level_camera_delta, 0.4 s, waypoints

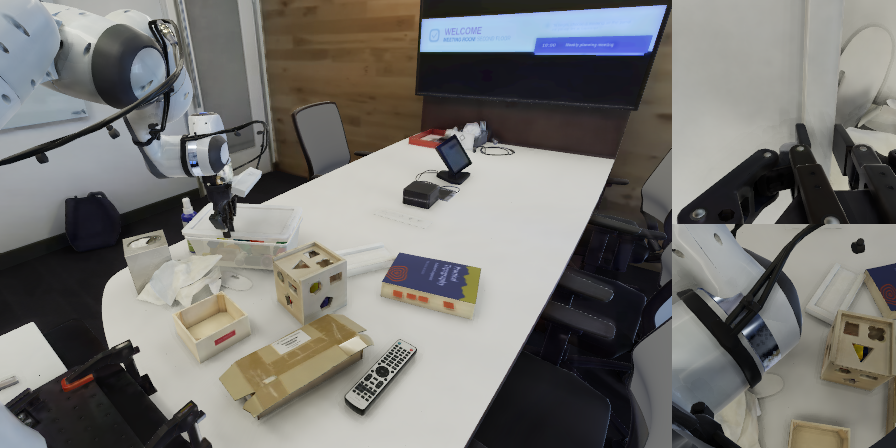R -328 506 957, 2 100 7, -16 7 -98, 23. Camera 647, -1 45 89, 100 2 0

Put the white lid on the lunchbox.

R500502500500500500477
